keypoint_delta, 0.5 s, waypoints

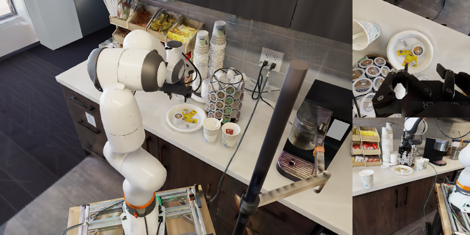R 10 854 1074, 6 98 16, -95 0 31, 76. Camera 1022, 0 67 74, 100 0 0

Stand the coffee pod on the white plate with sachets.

R501499502495501502504501500
